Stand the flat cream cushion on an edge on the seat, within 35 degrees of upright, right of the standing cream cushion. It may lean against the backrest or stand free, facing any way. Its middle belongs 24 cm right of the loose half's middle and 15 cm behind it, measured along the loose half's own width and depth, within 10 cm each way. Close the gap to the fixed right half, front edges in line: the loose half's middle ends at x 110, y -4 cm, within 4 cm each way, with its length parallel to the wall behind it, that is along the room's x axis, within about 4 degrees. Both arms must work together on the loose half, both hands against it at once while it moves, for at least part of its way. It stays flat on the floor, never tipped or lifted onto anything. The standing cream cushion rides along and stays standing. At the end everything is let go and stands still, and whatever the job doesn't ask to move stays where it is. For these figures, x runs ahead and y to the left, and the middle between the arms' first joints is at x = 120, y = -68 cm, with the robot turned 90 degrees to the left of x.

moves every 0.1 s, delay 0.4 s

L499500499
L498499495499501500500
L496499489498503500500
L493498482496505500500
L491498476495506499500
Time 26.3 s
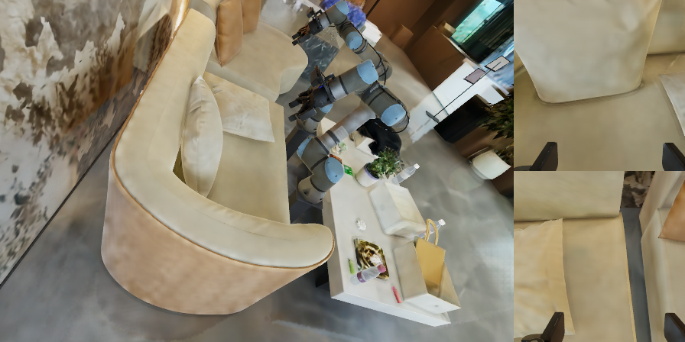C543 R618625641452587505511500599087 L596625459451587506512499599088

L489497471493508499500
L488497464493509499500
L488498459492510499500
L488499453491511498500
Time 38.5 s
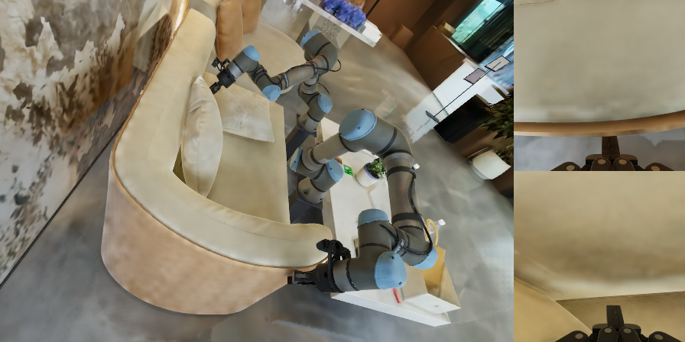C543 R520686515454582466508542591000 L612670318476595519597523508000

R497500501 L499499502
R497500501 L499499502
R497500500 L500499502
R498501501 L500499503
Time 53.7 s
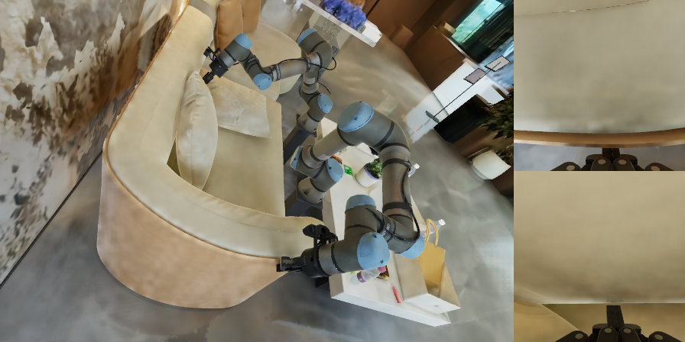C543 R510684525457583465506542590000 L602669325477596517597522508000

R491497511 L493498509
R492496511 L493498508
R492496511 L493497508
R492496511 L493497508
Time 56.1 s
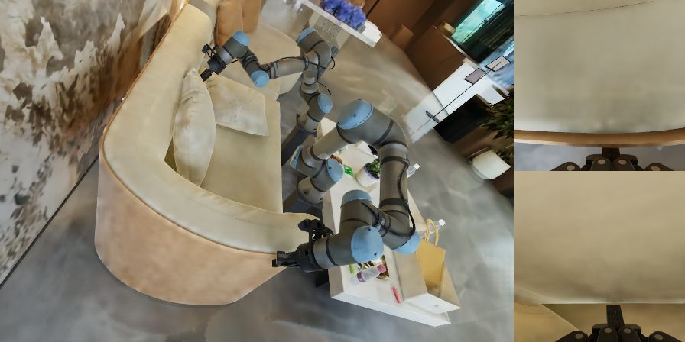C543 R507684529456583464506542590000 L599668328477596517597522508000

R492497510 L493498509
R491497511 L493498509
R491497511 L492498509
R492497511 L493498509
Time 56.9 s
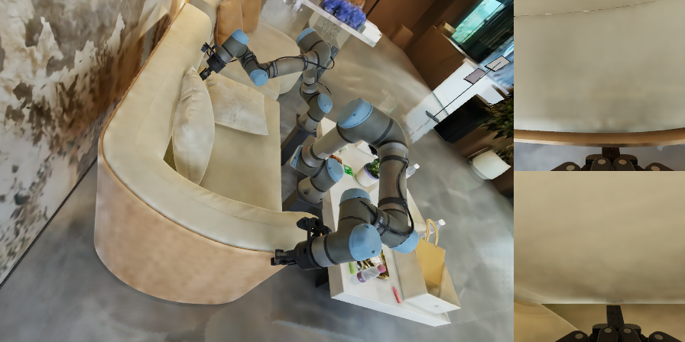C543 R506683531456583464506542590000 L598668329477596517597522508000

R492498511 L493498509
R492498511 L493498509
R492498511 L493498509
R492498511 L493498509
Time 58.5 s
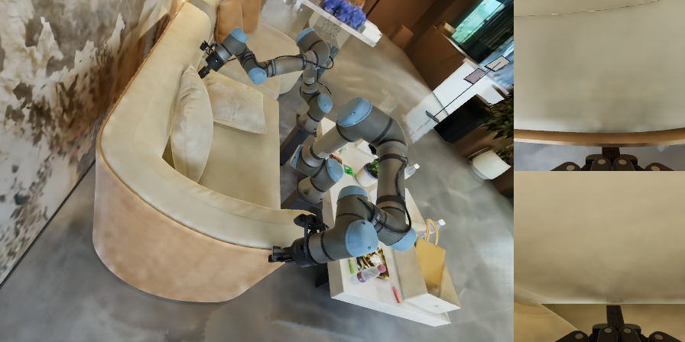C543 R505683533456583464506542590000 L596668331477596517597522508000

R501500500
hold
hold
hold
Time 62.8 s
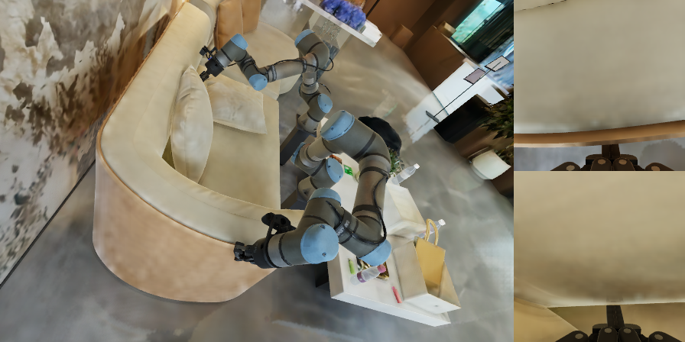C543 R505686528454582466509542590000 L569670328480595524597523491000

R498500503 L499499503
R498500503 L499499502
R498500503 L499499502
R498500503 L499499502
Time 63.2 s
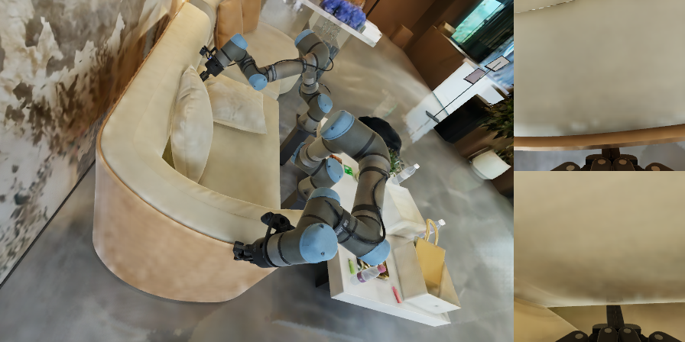C543 R505686528454582466509542590000 L569670329480595524597523491000

R498500503 L499499502
R498500503 L499499502
R498500503 L499499502
R498500503 L499499502
R498500503 L499499502
R498500503 L499499502
R498500503 L499499502
R497499504 L499498502
R497498505 L498497503
R496498506 L498497503
R496497506 L497496504
R495497507 L497496504
R495497507 L497496505
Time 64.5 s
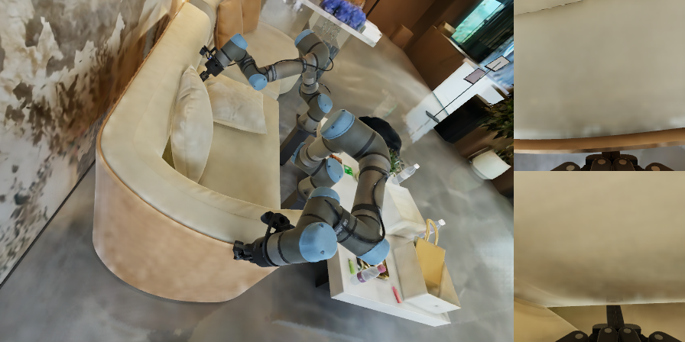C543 R505686528454582466508542590000 L569670329480595524597523491000

R495496507 L496496505
R494496508 L496496506
R494496508 L495496506
R493496509 L494495507
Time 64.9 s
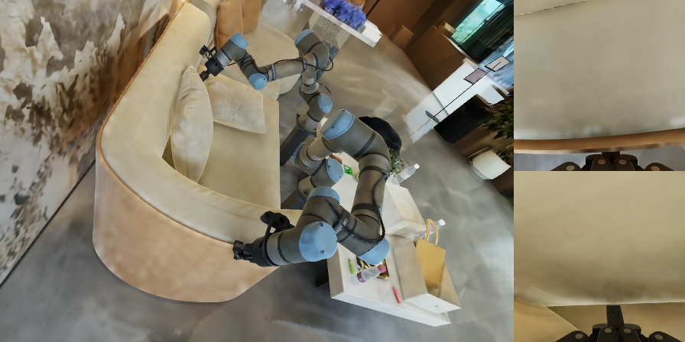C543 R505686528454582466508542590000 L569670329480595524597523491000

R493496510 L494495508
R492496510 L493495508
R492496511 L493495509
R492496511 L492495509
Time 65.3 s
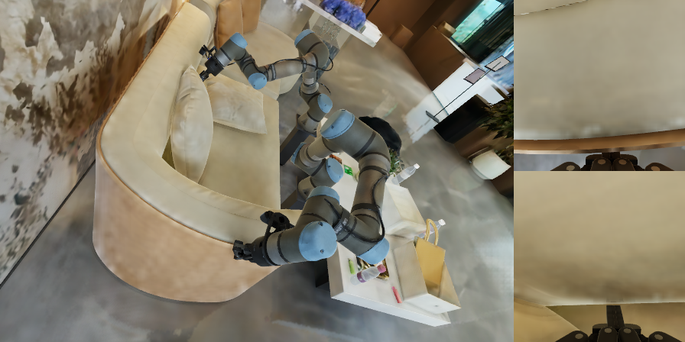C543 R505686528455582466508542590000 L569670329480595523597522492000

R492496511 L493495510
R492496512 L492495510
R492496512 L492496510
R492496512 L492496510
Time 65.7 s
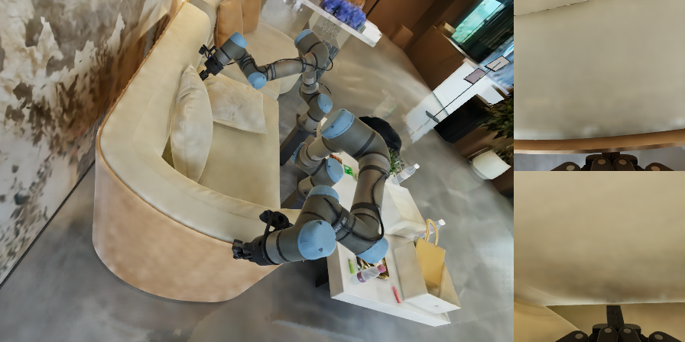C543 R504686529455582466508542590000 L568670330480595523597522492000

R492496511 L493496511
R491496511 L493496511
R491496512 L493496511
R491496512 L492496511
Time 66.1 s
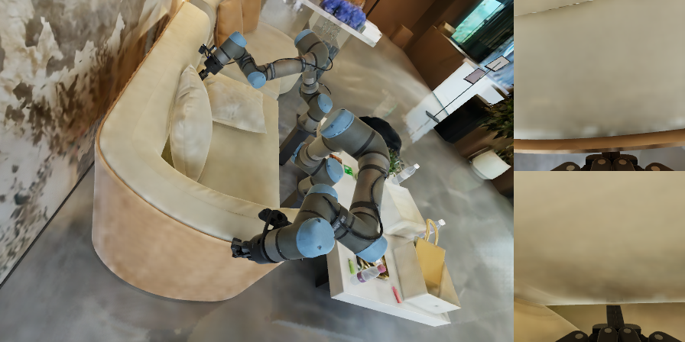C543 R504686530455582466508542590000 L567670330480595523597522492000

R492496512 L493496511
R492496512 L493496511
R492496512 L493496511
R492496512 L493496511
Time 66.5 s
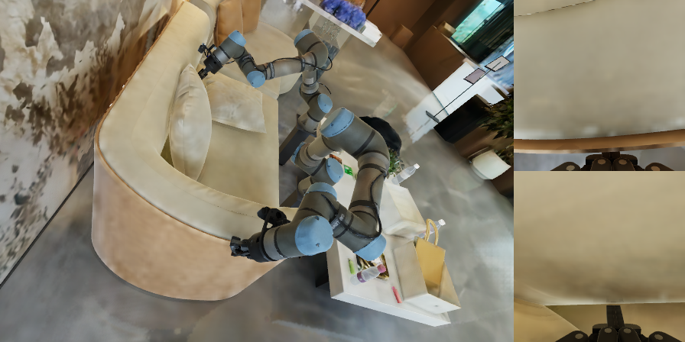C543 R503686531455582466508542590000 L566669331480595523597522492000

R492496512 L493496511
R492496512 L493497511
R492497512 L493497511
R491497512 L492497511
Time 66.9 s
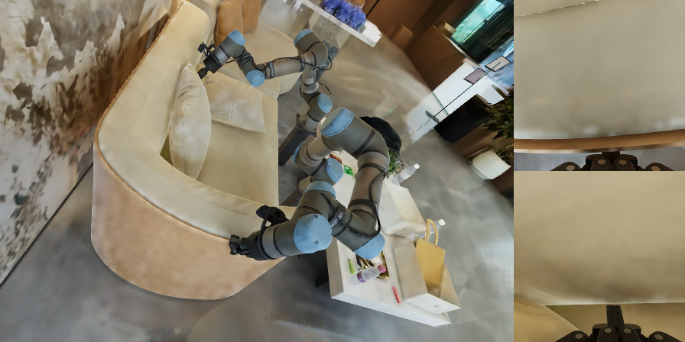C543 R502686532455582466508542590000 L565669332480595523597522492000

R491497512 L492497511
R492497512 L493497511
R492496512 L493497511
R492496512 L493496511
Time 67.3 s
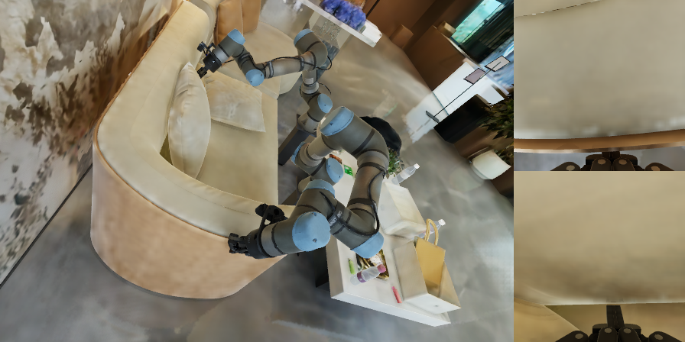C543 R502685533455582465508542590000 L564669333480595523597522492000

R492496512 L493496512
R492496512 L493497512
R492496512 L493497511
R492496512 L493497511
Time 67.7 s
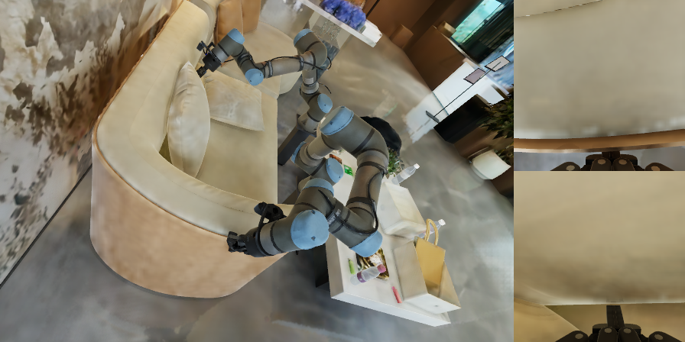C543 R501685534455582465508542590000 L564669334480595523597522492000

R492497512 L492497511
R492496512 L492497512
R492496512 L493497512501502501500
R492497512 L493497511
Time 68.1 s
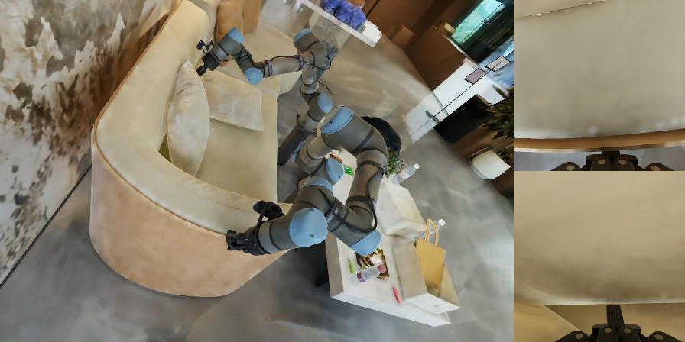C543 R500685535455582466508542590000 L563669335480595523597522492000

R492497512 L493496511
R492497512 L493496511
R492497512 L493496512
R492497512 L493496511
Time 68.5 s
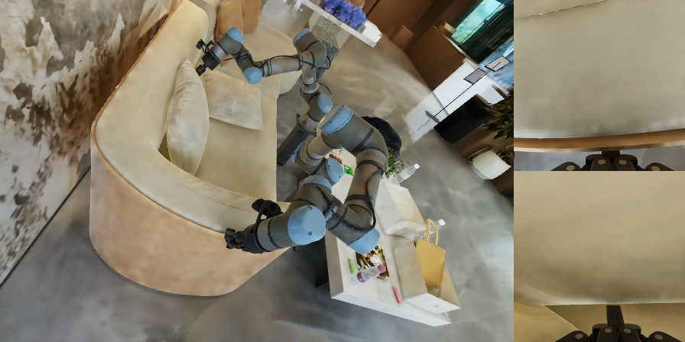C543 R499685536455582466508542590000 L562669336480595523597523491000

R492497512 L493497511
R492496512 L493497511
R492496512 L493497511
R492496513 L493497511
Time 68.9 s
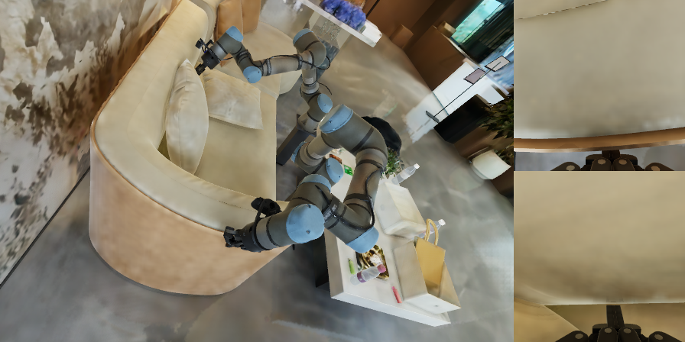C543 R499685537455582466508542590000 L561669337480595523597522490000

R492496512 L493497511
R492497512 L493497511
R492497511 L493497511
R492497511 L493497511
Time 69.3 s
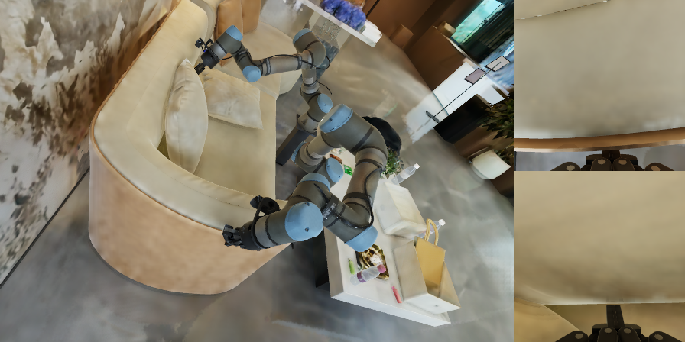C543 R498685538455582466508542590000 L560668338480595523597523490000

R492497511500503501500 L493497511
R493497511 L494497511
R493498511 L494498511
R493498511 L494498511
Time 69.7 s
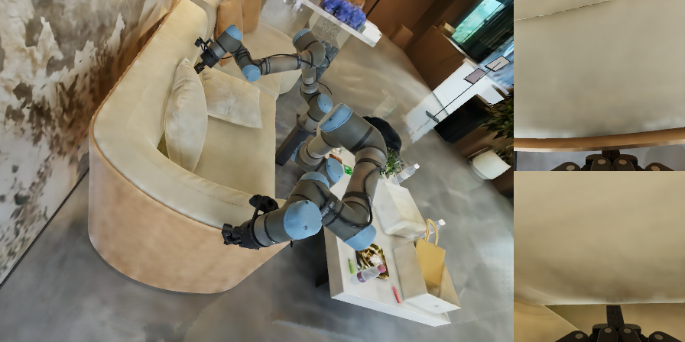C543 R498685539455582466508542590000 L559668338480595523597523490000

R492498511 L493498511
R493498510 L494498511
R493498510 L494499511
R493498510 L494499510
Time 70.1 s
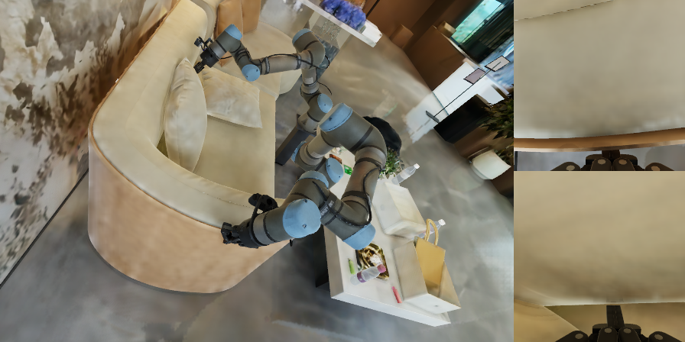C543 R497685540455582466509543590000 L559668339480595523597523490000

R493498511 L494499511
R493498510 L494499511
R493498511 L494499511
R493498511 L494498511
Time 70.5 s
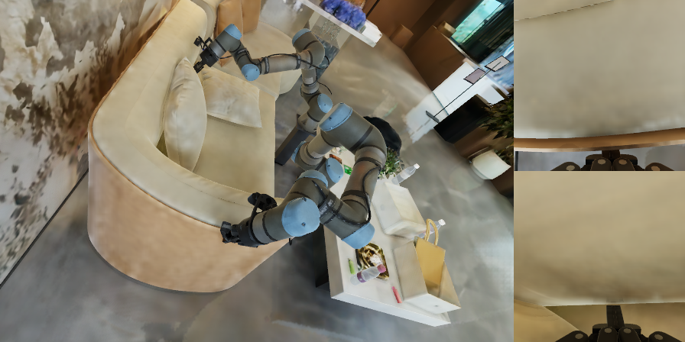C543 R497685540455582466509543590000 L558668339480595523597523490000

R493498511 L494498511
R493498510 L494499510
R494499509 L495499510
R494499508 L495500509
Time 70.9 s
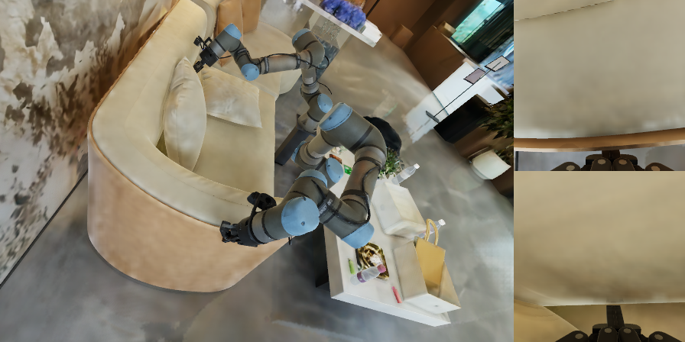C543 R496685541455582466509543590000 L558668340480595523597523490000

R500500500500500500500 L500500500500500500500
hold
R501500500 L500500499
R501499501
R502499501
R502499501
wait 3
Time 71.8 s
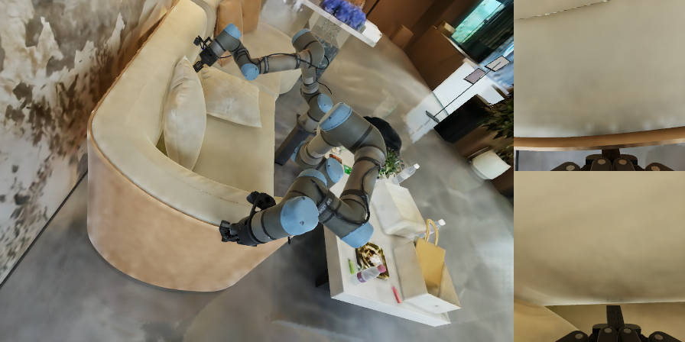C543 R496685541455582466509543590000 L558668340480595523597523490000

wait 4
R499499501 L500499500
R499498502 L499499501
R498498503 L498499502
R498498503 L498499503
R498498503 L498499503
R498499503 L497499503
R498499503 L497498504
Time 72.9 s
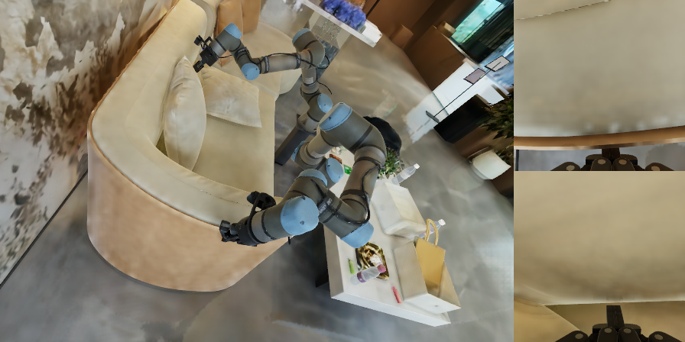C543 R496685542455582466509543590000 L558668340480595523597523490000

R497498503 L496498505
R497499504 L496498505
R496499505 L495498506
R496499505 L495497507
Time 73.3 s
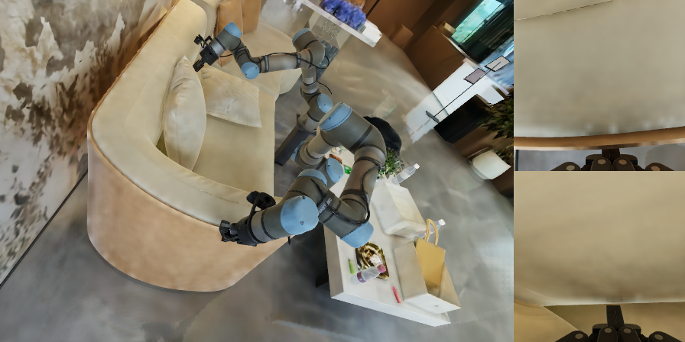C543 R496684543455582466509543590000 L558668340480595522597522491000

R495499506 L494497508
R495498507 L494497508
R494498508 L493496509
R494498509 L492496510
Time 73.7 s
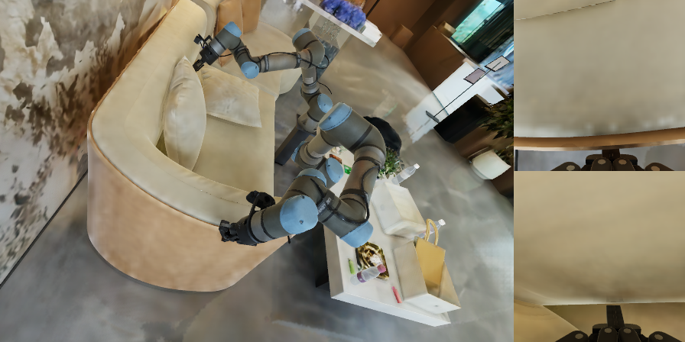C543 R496684543455582465509543590000 L557668340480596522597522491000

R493498510 L491496511
R493498511 L491496512
R493498510 L491496512
R493498510 L492496512
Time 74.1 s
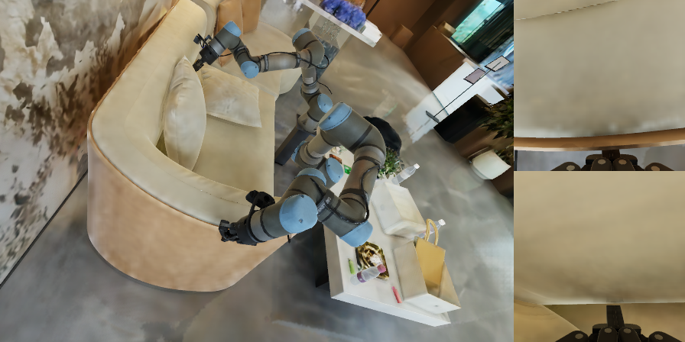C543 R496684543456583465509543590000 L557668340481596522597522491000

R493499511 L492497512
R493499511 L492497512
R493498511 L492497513
R493498511 L492496513
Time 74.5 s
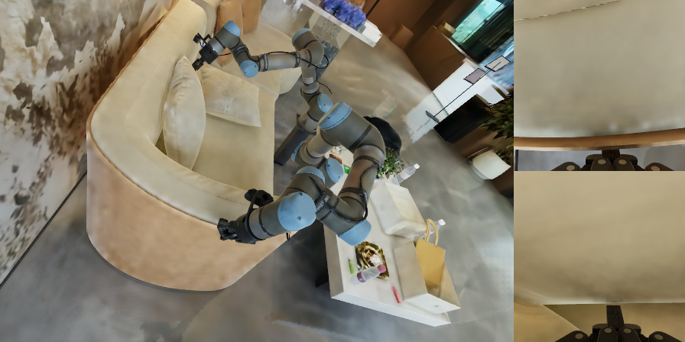C543 R495684544456582465509543590000 L556668341481596522597522491000

R493499511 L492496513
R493499511 L492496513
R493499511 L492496513
R493499512 L492497513
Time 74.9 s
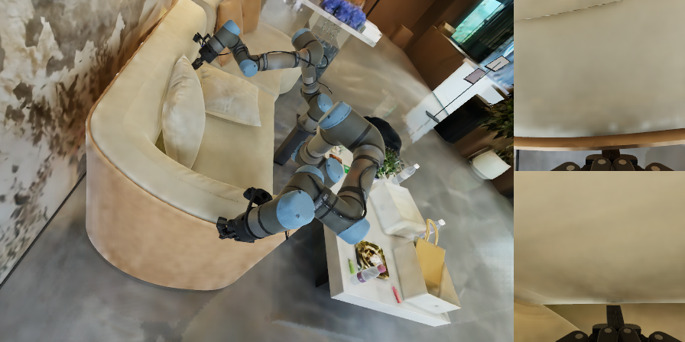C543 R495684545456582465509543590000 L555668342480596521597522491000

R493499512 L492497513
R493499512 L492497513
R493499512 L492497513
R493499512 L492497513
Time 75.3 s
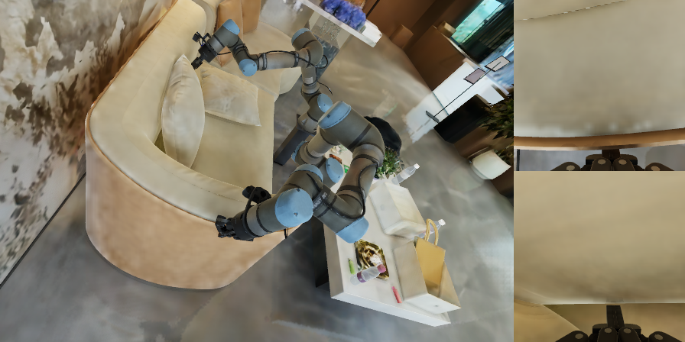C543 R494683546456582465509543590000 L554668343481596521597522491000

R493499511 L492497513
R493499511 L492497513
R493499512 L492497513
R493499512 L492497513
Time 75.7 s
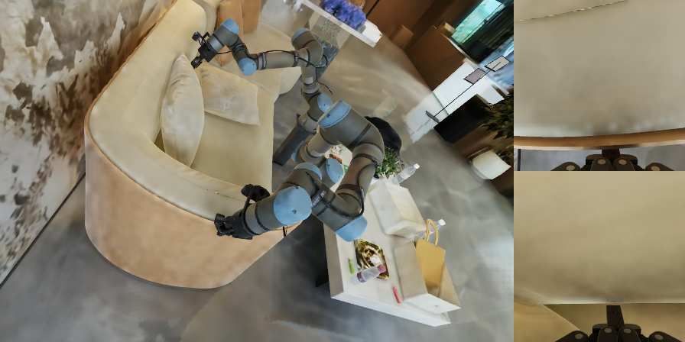C543 R493683547456582465508543590000 L553667344480596521597522491000

R493499512 L492497513
R493499512 L492497513
R493499512 L492497513
R493499512 L492497513
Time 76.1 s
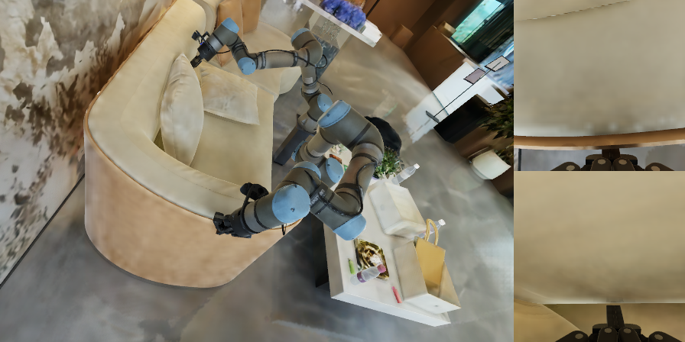C543 R493683548456582465508543590000 L552667344480596521597522491000

R493499511 L492497513
R493499511 L493497513
R493499512 L493497513
R493499512 L493497513
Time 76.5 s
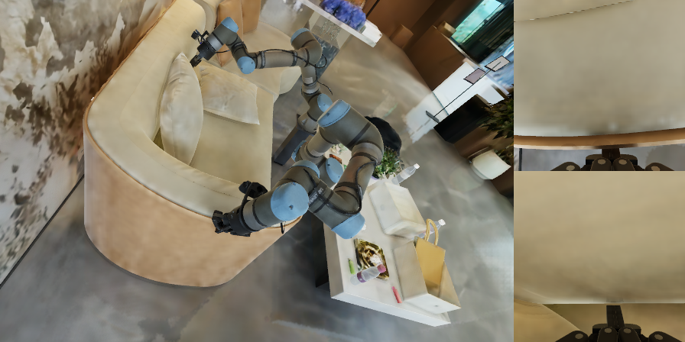C543 R492683550456582465508543590000 L552667345480596521597522491000

R493499512 L492497513
R493499512501502501500 L492497513501502501500
R493499512 L492497513
R493499512 L492497513
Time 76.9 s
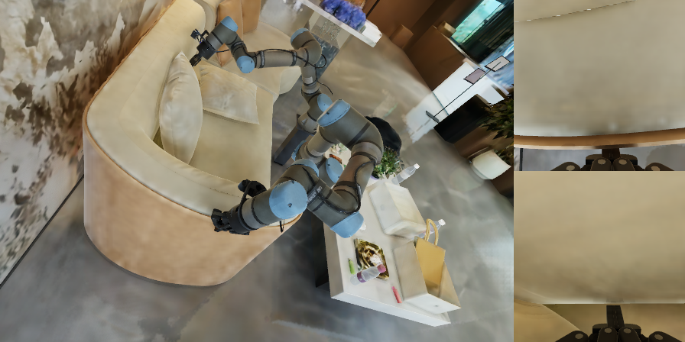C543 R491683551456582465508543590000 L551667346480596521597522491000

R493499512 L492497513
R493499512 L492497513
R493499512 L493497513
R493499512 L493497513
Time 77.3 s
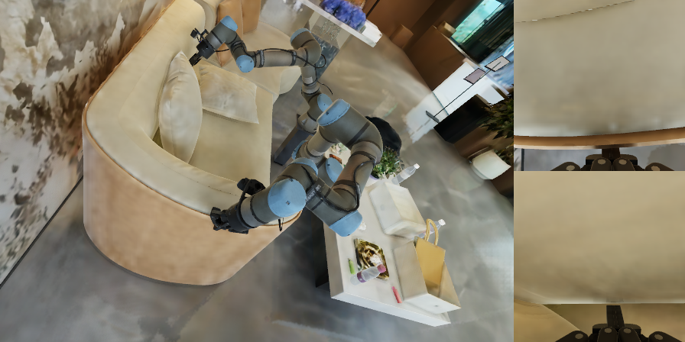C543 R491683552456582465509543590000 L550667347480596521597522490000

R493499512 L493497513
R493499511 L493498512
R494499511 L493498512
R494500511 L493498512
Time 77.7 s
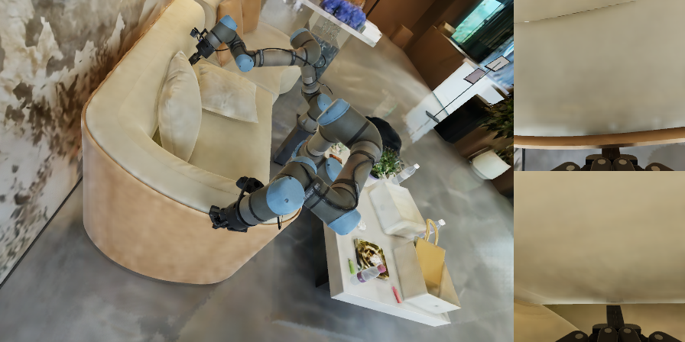C543 R490683553456582465509543590000 L549667348480596521597522490000

R494500511 L494498512
R493500511 L493498512
R493500511 L494498512
R493500511 L493498512
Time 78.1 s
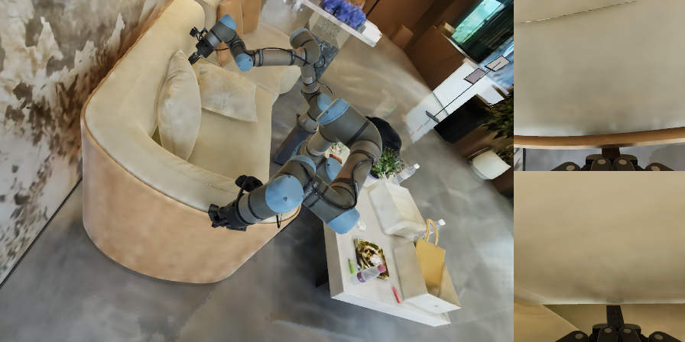C543 R490683554456582465509543590000 L548667349480596521597522490000

R494500510 L494499512
R494500510 L494499512
R494500510 L494499512
R494500511 L493499512
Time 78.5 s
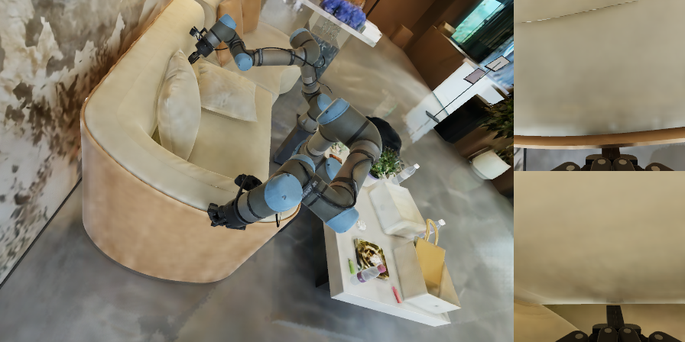C543 R489683554456582465509543590000 L548667349480596521597522490000

R494501510 L494499512
R494501511 L494499512
R494500510 L494499512
R494500510 L494499512
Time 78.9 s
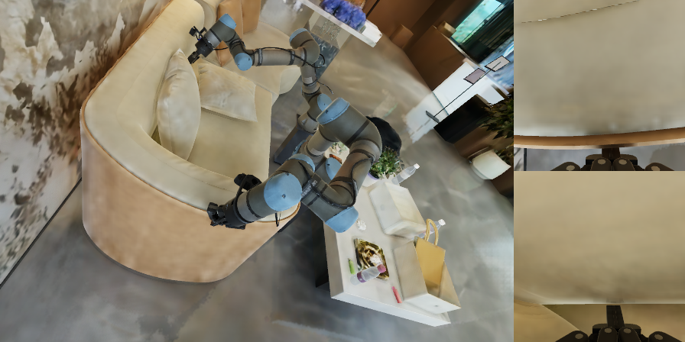C543 R489683555456582465509543590000 L547667350480596521597522490000

R494501510 L494499512
R494501509 L494500511
R494502509 L494500511
R500500500500500500500 L500500500500500500500
hold
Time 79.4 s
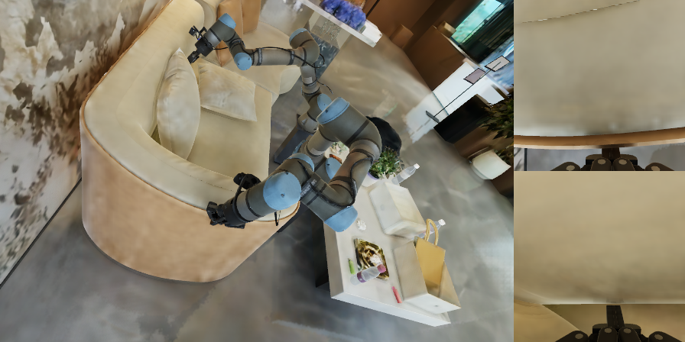C543 R488683555456582465509543590000 L547667350480596521597522490000

L500500499
R500502500
R500502500
hold
hold
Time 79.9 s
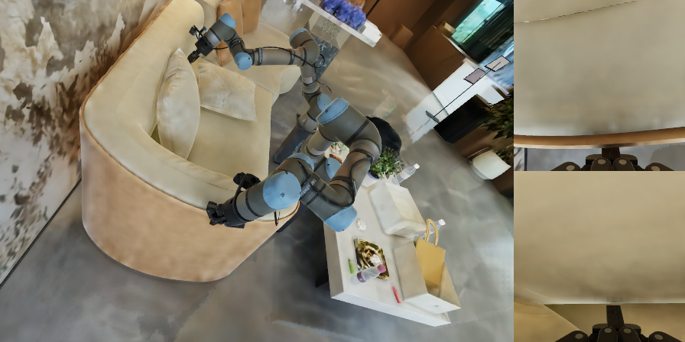C543 R489682555455582465509543590000 L547667350480596521597522490000

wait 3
R503497501 L502497498
R505494502 L504494497
R512486505 L509486495
R517479507 L513479494
R525470513501498502514 L520468494
R528465518502496503500 L523463496
R531461525503493506511 L525459500500499500500
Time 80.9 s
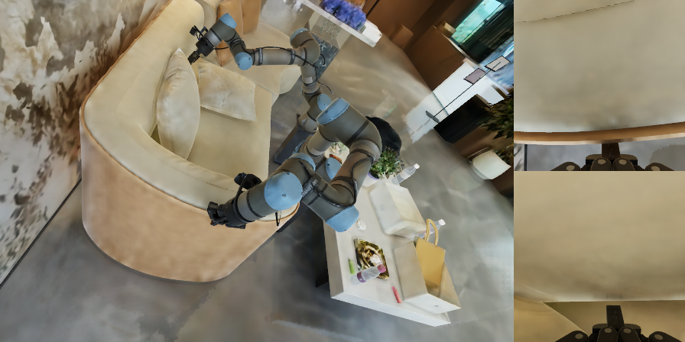C543 R490681556456583465509543590000 L548665349481596521597522490000

R532461529504491507500 L524459504501497501500
R525471523503492506508 L516471506501496501514
R516480515502495504510 L508482506501496501507
R509489509501497503509 L503492505501497500506
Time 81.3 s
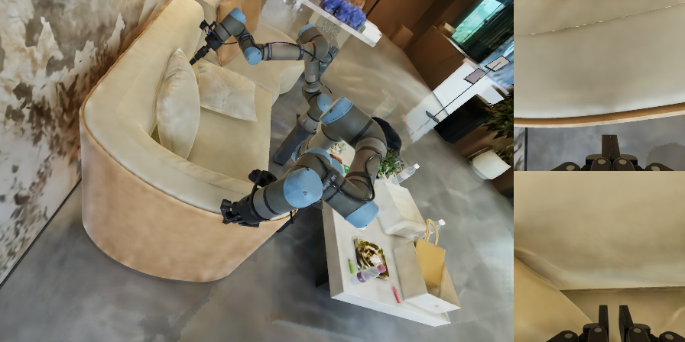C543 R500670562455582465504541591014 L556653348480596522597522490000

R509488509501497503500 L503492506502497500494
R509488509501496503500 L503491505502496500500
R509487509501496503500 L502490505501496501500
R509488510501497503500 L502490505501496501500
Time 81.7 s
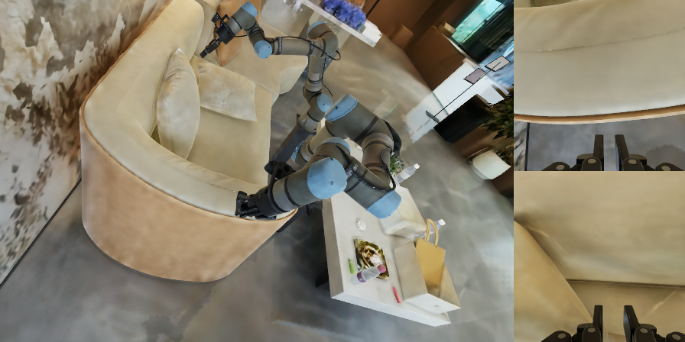C543 R507662569452580464494538592022 L560645350479595522597523495008

R508490508501498502500 L502493504
R508490507501498502509 L502494505502496500508
R509489508501497502509 L501493506502496500508
R510488509501496502509 L500493508502494501508
